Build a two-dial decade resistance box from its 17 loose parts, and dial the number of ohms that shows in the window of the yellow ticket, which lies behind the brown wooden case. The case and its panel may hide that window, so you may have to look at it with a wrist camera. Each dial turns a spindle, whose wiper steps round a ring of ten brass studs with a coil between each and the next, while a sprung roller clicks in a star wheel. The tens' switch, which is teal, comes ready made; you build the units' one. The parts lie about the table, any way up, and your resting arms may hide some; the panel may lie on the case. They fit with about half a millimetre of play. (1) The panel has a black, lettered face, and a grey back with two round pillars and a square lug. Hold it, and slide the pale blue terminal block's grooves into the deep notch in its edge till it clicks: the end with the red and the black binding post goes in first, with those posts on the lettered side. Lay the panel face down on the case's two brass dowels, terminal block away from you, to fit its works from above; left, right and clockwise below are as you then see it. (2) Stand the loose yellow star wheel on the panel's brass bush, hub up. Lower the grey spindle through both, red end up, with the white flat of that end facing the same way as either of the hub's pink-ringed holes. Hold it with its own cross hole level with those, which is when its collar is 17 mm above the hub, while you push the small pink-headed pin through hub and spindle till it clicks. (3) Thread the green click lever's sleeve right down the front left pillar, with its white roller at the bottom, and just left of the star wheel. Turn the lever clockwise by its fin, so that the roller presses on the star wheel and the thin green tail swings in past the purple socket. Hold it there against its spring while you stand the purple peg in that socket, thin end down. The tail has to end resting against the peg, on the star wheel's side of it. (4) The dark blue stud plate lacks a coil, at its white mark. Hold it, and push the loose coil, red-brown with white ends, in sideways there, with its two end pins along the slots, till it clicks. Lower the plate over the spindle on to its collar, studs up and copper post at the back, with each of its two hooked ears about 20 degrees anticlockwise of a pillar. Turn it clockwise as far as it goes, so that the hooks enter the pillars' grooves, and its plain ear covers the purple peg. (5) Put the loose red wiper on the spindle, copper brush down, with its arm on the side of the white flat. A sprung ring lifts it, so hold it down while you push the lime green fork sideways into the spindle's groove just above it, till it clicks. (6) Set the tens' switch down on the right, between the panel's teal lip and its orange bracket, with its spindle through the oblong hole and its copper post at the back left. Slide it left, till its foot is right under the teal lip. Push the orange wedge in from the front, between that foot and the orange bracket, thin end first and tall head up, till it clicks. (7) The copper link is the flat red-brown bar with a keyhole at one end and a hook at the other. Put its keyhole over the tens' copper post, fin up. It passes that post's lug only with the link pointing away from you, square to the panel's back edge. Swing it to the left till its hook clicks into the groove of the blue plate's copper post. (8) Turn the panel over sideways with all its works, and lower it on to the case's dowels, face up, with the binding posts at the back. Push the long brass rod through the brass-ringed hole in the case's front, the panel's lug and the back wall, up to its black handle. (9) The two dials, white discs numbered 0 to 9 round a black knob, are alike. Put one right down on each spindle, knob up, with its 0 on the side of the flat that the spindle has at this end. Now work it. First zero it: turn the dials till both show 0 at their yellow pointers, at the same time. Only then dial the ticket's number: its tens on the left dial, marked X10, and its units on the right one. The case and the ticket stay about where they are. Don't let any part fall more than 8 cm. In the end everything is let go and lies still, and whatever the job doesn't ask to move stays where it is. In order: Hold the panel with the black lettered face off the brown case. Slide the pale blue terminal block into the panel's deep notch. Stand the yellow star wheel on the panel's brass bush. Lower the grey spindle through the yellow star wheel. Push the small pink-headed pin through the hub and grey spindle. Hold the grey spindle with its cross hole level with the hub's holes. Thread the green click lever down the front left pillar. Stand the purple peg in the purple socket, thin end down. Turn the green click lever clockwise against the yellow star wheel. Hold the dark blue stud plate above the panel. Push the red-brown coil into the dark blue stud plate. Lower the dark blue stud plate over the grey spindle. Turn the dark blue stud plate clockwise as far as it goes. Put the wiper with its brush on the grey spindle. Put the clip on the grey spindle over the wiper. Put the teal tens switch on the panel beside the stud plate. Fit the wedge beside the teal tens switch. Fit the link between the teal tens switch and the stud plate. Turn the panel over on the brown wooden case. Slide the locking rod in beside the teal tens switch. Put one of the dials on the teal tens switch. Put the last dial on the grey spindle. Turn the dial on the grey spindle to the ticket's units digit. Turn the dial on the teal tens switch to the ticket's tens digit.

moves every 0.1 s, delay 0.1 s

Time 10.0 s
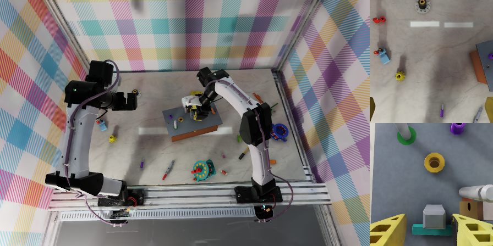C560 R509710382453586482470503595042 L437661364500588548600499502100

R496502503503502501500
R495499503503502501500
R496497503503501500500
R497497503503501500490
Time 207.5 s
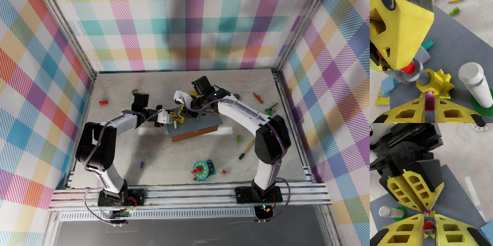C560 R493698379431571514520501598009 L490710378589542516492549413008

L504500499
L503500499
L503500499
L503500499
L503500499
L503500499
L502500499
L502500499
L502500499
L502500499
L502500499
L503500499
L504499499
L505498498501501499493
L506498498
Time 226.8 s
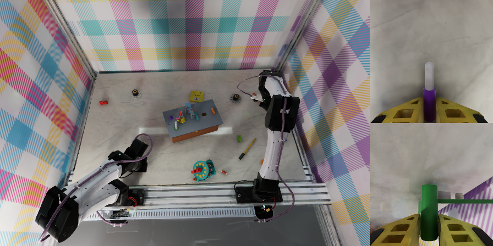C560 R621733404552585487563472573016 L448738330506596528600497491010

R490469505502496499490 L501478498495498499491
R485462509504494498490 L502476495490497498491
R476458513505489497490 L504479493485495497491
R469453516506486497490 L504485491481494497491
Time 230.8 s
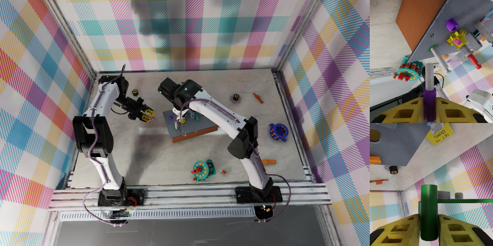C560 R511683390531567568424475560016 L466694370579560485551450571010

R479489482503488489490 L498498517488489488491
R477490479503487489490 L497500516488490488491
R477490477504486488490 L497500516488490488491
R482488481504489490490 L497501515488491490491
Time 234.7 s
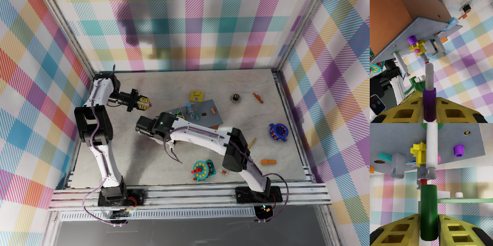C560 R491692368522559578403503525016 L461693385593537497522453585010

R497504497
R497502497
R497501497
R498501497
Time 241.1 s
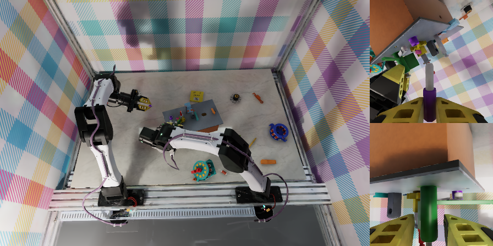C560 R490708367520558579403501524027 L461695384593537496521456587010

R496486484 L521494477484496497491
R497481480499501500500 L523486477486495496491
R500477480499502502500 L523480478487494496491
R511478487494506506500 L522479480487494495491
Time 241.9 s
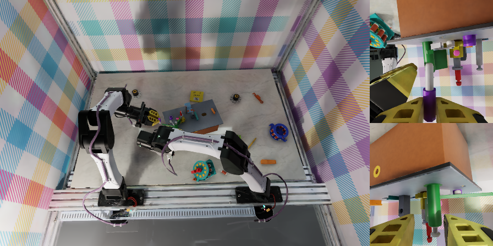C560 R490706360520566573405495531027 L472700369594531489514494599010

R530475492483512522495 L517493493495496495491
R525480488483511522495 L513497499500497496491
R524484485482511522500 L510498501502498496491
R520485485482511523500 L508496503504498496491
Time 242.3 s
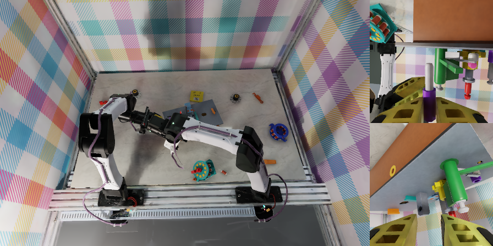C560 R499701361514580559413481545021 L477704365595529488511505599010

R517484485482511524500 L507496504505499496491
R513484485483510525500 L506495506505499496491
R509485485483510526500 L506493509504499496491
R502486486484510527500 L506492511503499496491
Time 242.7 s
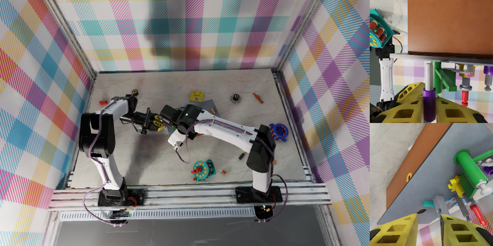C560 R504699360506589546422476557021 L477706366595529490510502599010

R496485488485510528500 L506491514502500496491
R491485490485509530500 L506491516502500496491
R487484492486509531500 L507490517502500496491
R483483495486508532500 L508489514501500496491
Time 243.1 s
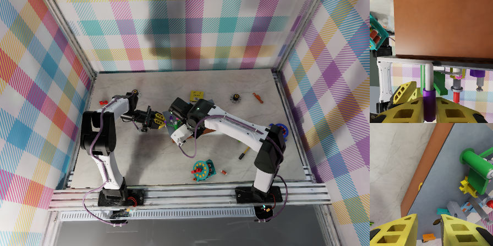C560 R507700358492595530435473571021 L478707370595529490510502600010

R479481498487508533500 L509488514502500496491
R476481501487507533500 L510488516504500496491
R474480503488507533500 L511488517506501496491
R472478506488506534500 L512488517508501495491
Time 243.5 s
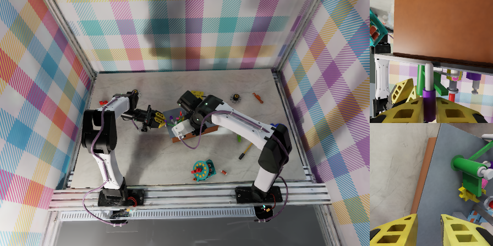C560 R505701359477595520448471580021 L478707371595529490508509599010

R470476507489505535500 L514487518509501495491
R471473509490504535500 L513484516511502495491
R471471510490503535500 L513482516512502494491
R474469510492502533500 L513478517513502494491
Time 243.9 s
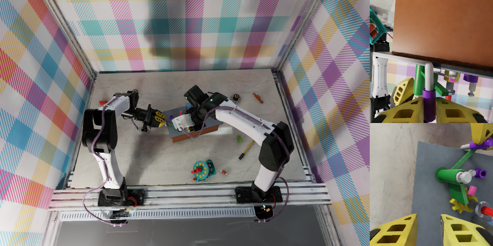C560 R501702363457590511462472588021 L478707372595530489507512599010

R476469509493501531500 L512474516512502493491
R479473507494500528500 L513472518512502493491
R480474506494499526500 L515471520511502492491
R483480504496498522500 L515477517509502493491
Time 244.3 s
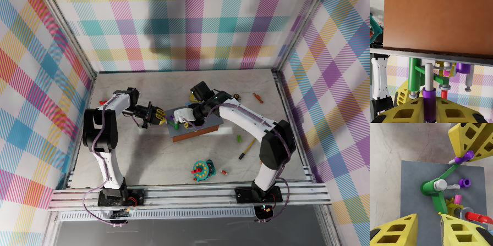C560 R498700367441580506473473592021 L479704375595531490508506599010

R485484503498498518500 L511486512504501494491
R487488500499497515500 L509489510502500495491
R488488500500497513500 L508489510502500496491
R489488501501497512500 L508487510503500496491
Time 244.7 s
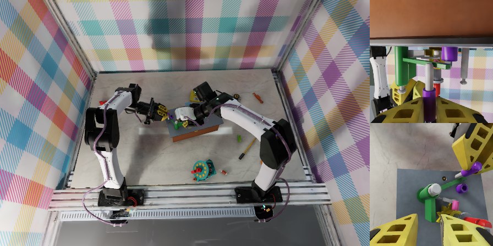C560 R497702368433574503476474594021 L481703378595529490510503600010

R490489501501498511500 L508487510503500496491
R491490501501498510500 L508488509502500496491
R491489501501498509500 L508489509503500496491
R491486501501498509500 L508489508504501496491
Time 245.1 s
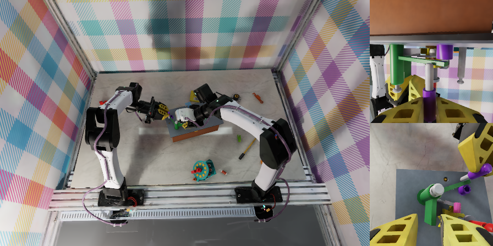C560 R497703368432573504477474594021 L482702379595529490509503600010

R491485501501498509500 L507489507504501496491
R492486500500498508500 L506489507504501496491
R492485499500497508500 L506489505504501496491
R492485499500497508500 L506489505504501496491
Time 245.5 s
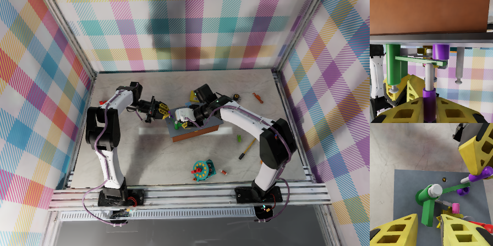C560 R496704368432573504477473594021 L482702380595529490509503600010

R492485499500497508500 L505490504503501496491
R493486500500498507500 L504493502502500497491
R495488500501499506500 L501496501
R497491501501499504500
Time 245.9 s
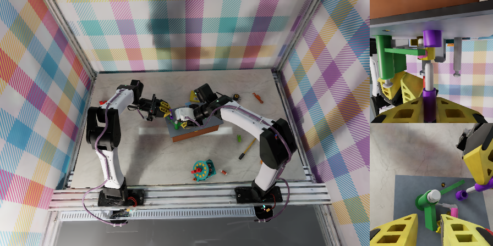C560 R495702368429570502477473593021 L484699381596527491510499599010

R498493501
R500495500 L499500498
R500496500 L499501498
R500496500 L499501497
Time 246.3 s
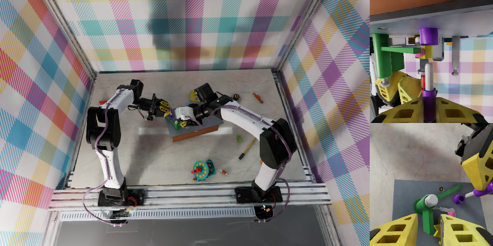C560 R494701368427568502477473593021 L484699382596526491510499600010

R500496500 L499501497
R500496500 L499499498
R500496500 L499498500
R500497500 L499497500
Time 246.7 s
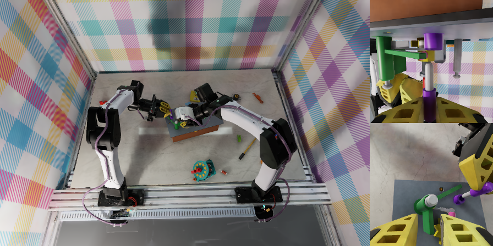C560 R494701368427568502477473593021 L484700381596526491510501600010

R500497500 L499497500
R501497500 L500497500
R500497500 L500497500
R500498500 L500497500
L500497500
L500497500
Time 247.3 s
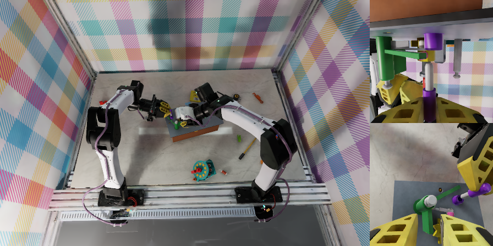C560 R494700368426568502477472593021 L484700381596526491510500600010

L500497500
L500498500
hold
hold
hold
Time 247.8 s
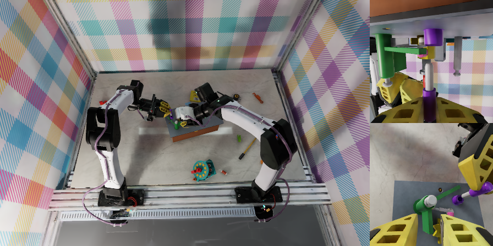C560 R494700368426568502477472593021 L484699381596526491510500600010

hold
R501504504508497502500
R502507506517493504500
R502512505516494504500
R502515504511496502500
R500514505507498501500
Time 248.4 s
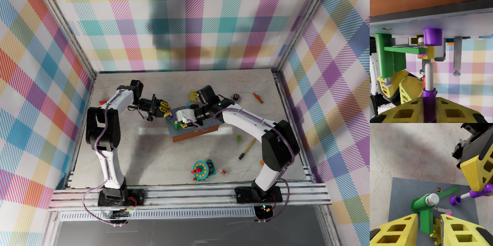C560 R495702368424565505474463589021 L484699381596526491510500600010

R500515504504499500500
R501516502
R502517501
R503516500488502496493
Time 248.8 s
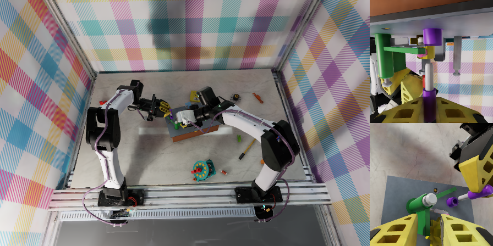C560 R494702369423563507474458587021 L484699381596526491510500600010

R503516498475506493493
R503516497463509490493
R504519492454510489500
R506523488462507490500
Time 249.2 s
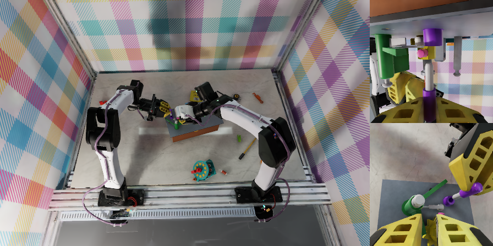C560 R493700371425566502478472593012 L484699381596526491510500600010

R507526488473505492500
R507527490482503494500
R505525492486502495500
R504523493488501496500
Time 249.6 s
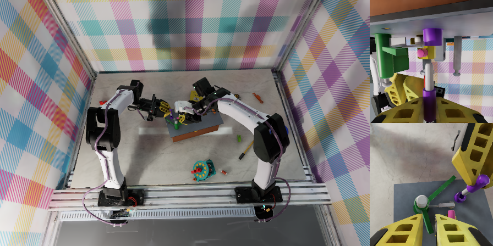C560 R494701370428569493482491598011 L484699381596526491510500600010

R503522493489500496500
R503518494491500497500
R502510495494500498500
R501501496
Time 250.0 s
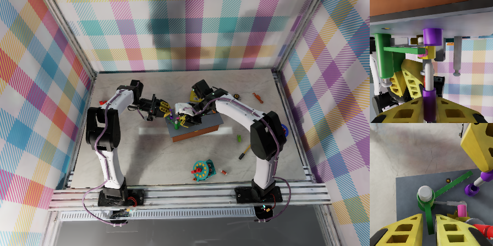C560 R495706369431571488482499598011 L484699381596526491510500600010

R499500498
hold
hold
hold
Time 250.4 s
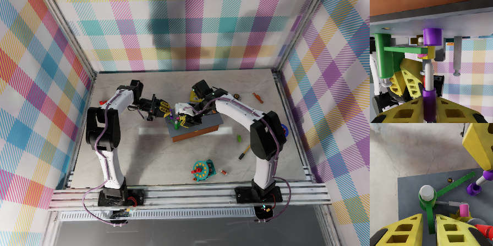C560 R495706369430571487483500598011 L484699381596526491510500600010

R499499500501499501490
R499500500501499501490
hold
hold
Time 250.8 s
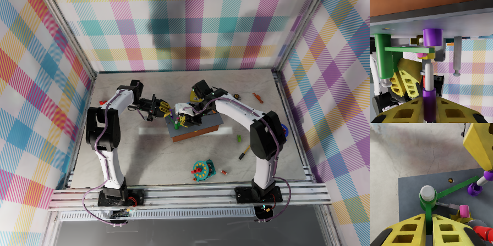C560 R495706369430571487482501598005 L484699381596526491510500600010

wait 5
R499500498500505500497
R498500496500510500497
R499500496501515500497
R500500497500519499497
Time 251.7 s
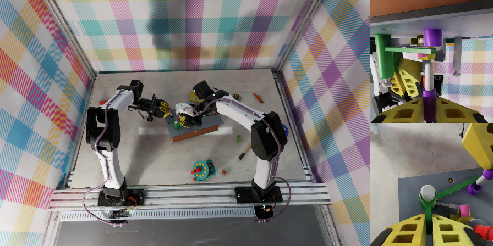C560 R495706368429569491487500599005 L484699381596526491510500600010

R500500498500520498497
R499500498500521498497
R499500498500522498497
R499500498500522498497
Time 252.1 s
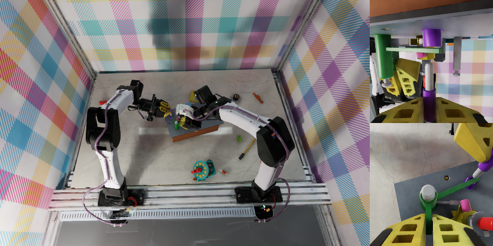C560 R495706368428569501501500600005 L484699381596526491510500600010

R499500499500520499497
R499500499500518499497
R499500500500514499497
R499500500500510499497
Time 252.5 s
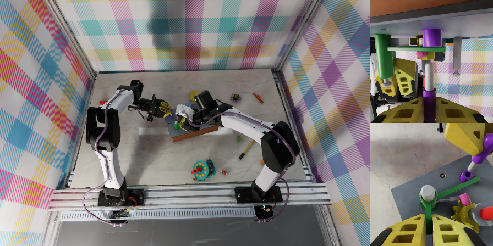C560 R495706367429570511516501599005 L484699381596526491510500600010

R500500500501507499497
R500500500501506499497
R500501500501506499497
R500501500501505499497
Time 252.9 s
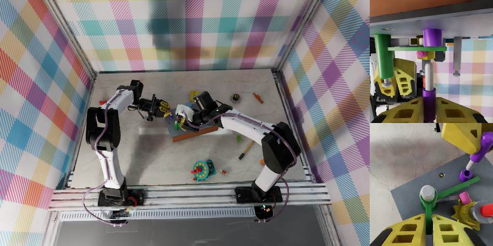C560 R495706367430570513519501598005 L484699381596526491510500600010

R500500501501504499497
R500500501501503499497
hold
hold
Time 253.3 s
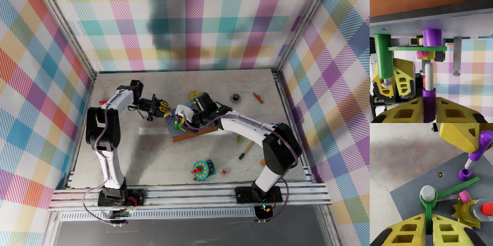C560 R495706367431570516523501597005 L484699381596526491510500600010

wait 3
L500503501
L500506502501501501491
L501508503
L501510503
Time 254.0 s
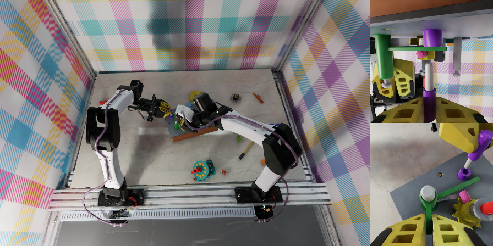C560 R495706367431570516524501597005 L484700381596527491510500600010

L501512503
L501512503
L501512503
L501511502
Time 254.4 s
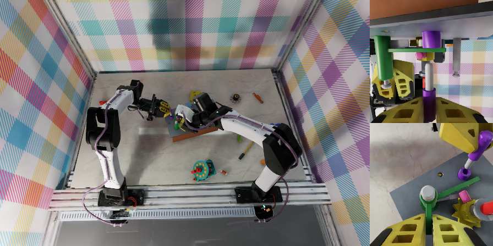C560 R495706367431570516524501597005 L484700381596527491510499600010

L501511502
L501511502
L501511502
L501509501
L501504501
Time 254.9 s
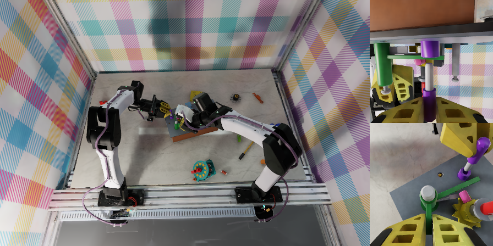C560 R495706367431570516524501597005 L484702382596527491510499600010

hold
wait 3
L500501500
L500503500
L500506500500500501491
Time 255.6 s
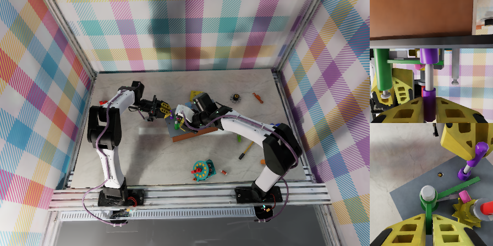C560 R495706367431570516524501597005 L484703382596527490510499599010

L500509500
L500509499
L500510499
L500512500
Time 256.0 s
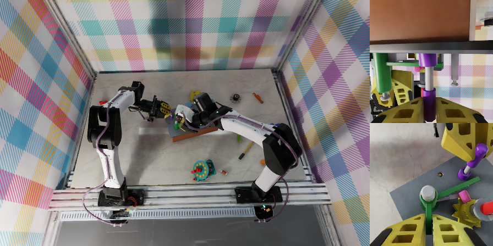C560 R495706367431570516524501597005 L484703382596527490510498599010

L500512500
L500513500
L500513500
L501508500
